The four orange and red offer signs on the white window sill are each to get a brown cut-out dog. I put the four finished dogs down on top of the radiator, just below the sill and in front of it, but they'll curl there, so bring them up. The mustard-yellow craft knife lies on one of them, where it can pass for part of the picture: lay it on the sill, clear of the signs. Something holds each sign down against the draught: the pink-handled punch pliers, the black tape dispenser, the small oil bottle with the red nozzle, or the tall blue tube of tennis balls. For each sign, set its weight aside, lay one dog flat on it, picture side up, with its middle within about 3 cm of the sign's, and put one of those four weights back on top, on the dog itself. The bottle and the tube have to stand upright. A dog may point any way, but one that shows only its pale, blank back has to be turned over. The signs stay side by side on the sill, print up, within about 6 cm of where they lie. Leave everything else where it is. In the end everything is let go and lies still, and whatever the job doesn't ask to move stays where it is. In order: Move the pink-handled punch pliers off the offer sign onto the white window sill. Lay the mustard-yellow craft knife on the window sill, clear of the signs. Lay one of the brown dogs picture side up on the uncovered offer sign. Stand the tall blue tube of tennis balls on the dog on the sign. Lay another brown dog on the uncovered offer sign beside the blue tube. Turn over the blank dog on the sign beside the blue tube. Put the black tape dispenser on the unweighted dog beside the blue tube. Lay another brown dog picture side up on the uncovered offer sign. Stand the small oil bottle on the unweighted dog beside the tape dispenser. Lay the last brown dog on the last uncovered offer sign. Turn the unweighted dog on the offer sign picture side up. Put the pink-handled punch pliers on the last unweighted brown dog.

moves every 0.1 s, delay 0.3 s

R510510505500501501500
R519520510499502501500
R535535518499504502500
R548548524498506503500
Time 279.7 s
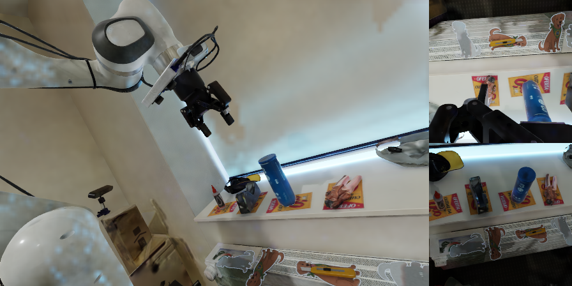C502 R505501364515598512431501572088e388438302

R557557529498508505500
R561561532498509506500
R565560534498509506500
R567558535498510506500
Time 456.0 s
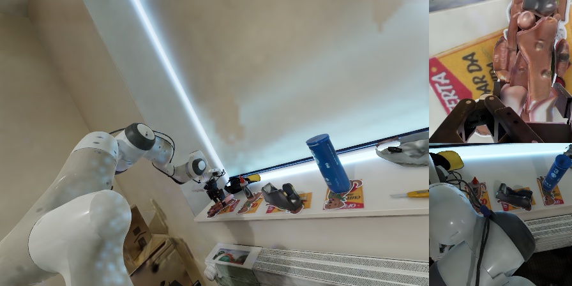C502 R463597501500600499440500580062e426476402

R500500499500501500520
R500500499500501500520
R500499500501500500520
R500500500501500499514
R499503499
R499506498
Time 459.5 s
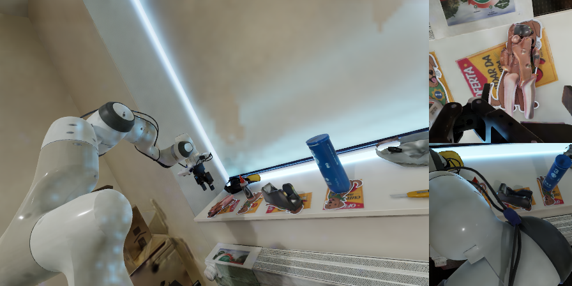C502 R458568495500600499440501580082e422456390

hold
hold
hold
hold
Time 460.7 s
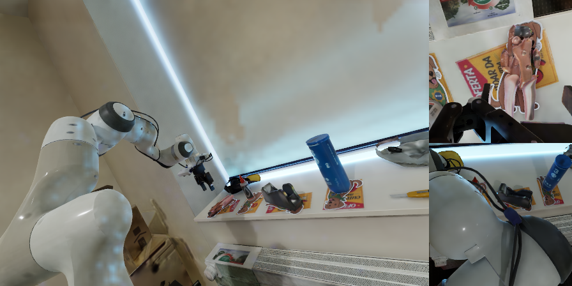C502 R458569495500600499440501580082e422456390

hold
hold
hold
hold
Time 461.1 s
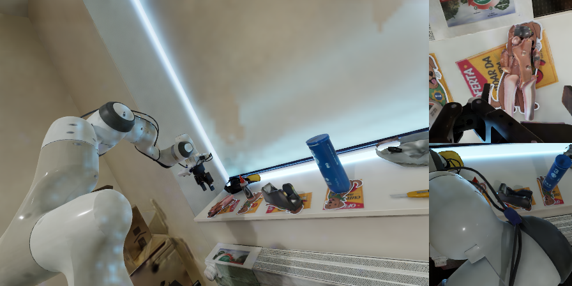C502 R458569495500600499440501580082e422456390

done
